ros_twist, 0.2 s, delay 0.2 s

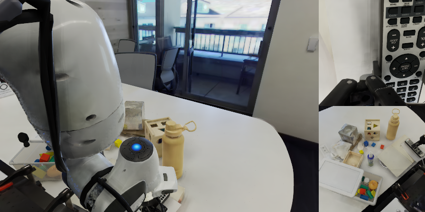R 356 -292 69, 27 12 -96, 15 98 16, 49. Camera 7 -536 648, 78 45 -44, 50 -87 -1

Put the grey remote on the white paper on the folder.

twist: {linear: {x: 0.003, y: 0.002, z: -0.001}, angular: {x: 0.01, y: 0.00, z: 0.02}}
gripper: {position: 0.008}
